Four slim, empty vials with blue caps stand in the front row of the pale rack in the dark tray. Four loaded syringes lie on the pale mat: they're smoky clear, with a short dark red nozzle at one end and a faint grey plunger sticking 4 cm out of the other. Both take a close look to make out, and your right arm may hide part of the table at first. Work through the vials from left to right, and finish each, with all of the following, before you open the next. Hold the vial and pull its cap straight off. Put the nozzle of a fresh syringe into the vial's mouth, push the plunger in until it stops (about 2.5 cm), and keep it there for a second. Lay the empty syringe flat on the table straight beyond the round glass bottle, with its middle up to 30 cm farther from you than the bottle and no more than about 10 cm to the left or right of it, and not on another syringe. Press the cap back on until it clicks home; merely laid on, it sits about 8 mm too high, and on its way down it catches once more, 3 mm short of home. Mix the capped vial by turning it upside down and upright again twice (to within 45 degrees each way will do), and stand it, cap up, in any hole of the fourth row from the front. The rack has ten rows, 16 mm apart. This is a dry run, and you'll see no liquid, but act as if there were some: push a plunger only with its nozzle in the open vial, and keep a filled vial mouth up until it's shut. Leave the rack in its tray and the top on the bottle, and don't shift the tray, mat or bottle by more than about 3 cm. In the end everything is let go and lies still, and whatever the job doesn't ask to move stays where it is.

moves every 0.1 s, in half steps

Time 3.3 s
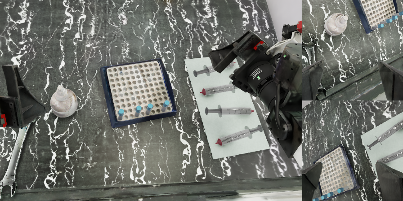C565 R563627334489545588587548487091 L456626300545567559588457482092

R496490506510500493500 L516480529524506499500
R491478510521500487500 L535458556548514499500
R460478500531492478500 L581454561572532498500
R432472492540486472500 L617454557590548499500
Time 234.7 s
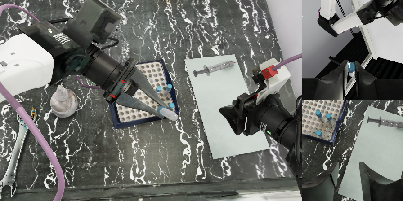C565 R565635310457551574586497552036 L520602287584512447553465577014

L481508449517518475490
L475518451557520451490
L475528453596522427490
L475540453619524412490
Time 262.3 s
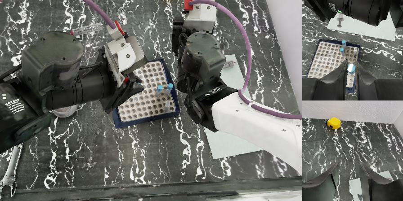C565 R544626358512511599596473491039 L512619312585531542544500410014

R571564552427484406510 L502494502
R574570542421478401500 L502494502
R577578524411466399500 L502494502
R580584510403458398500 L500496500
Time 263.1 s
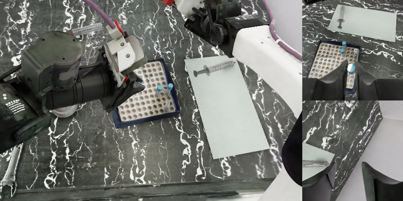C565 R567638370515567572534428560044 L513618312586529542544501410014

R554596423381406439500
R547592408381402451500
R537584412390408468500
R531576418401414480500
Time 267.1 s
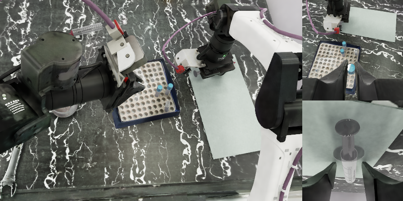C565 R576672357506600504462498592044 L513618312586529542544501410014

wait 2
R498500500
R500500502
R500504502500500500460
R500506504500500500460
R500506502498500500470
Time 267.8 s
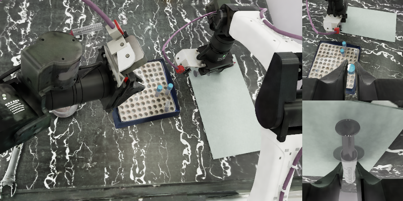C565 R576672357506600504462498592021 L513618312586529542544501410014

R500504500498500500481
R501502490494500500481
R501500480490500497481
R498478496498504500490
R495456512506508502490
R488422529523522511490
R479388549543534518490
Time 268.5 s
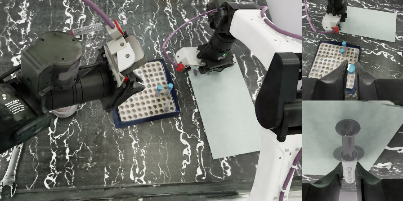C565 R576670357505600505465497594021 L513618312586529542544501410014

R474360543558548529490
R470334536572558536490
R465330516574562546490
R459338510573564554490
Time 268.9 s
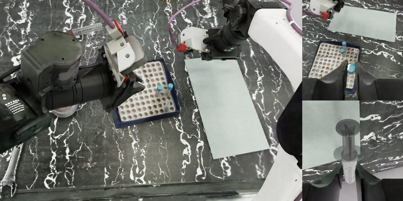C565 R573652357495595531491469595021 L513618312586529542544501410014

R446354503569560564490
R436362498564556572490
R426358496564552580490
R420348498567548586490
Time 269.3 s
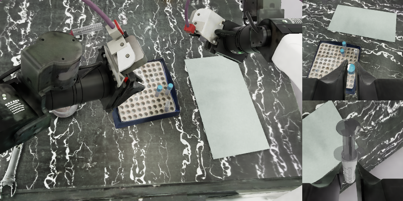C565 R568637351483581557528449581021 L513618312586529542544501410014

R410344493567540592490
R407342487567534598490
R405356473562526602490
R406370461560518606490
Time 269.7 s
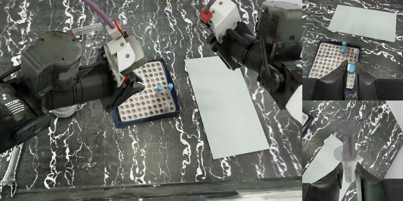C565 R558624343468554578562450560021 L513618312586529542544501410014

R405380445556508607490
R405380435554502609490
R414376427556494607490
R424372422558490605490
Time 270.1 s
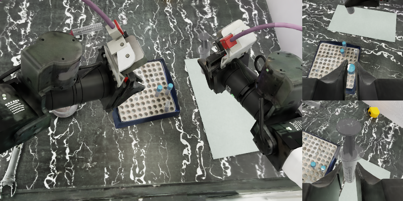C565 R546621330454523585582473551021 L513618312586529542544501410014

R438412428551488589490
R443452437542488574490
R452496459525490551490
R461522478514494535490
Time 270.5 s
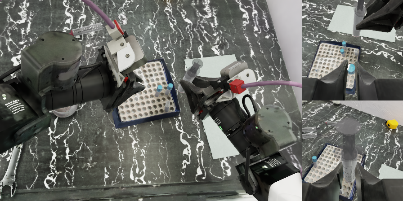C565 R538628320444504583583493556021 L513618312586529542544501410014

R474516495511500523490
R482510499511502515490
R488488501513502513490
R492472506515504513490
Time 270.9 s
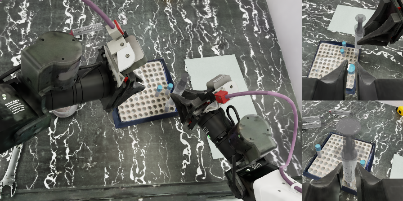C565 R536639318443508582582497557021 L513618312586529542544501410014

R494458508517504513490
R494454506517504513490
R494454506515502511490
R494456506515502511490
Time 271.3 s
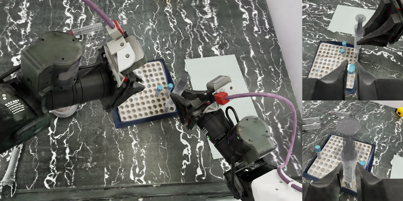C565 R535639318444506582582497557021 L513618312586529542544501410014

R494458506513502511490
R494458506513502511490
R496462506512502509490
R498468506510502507490
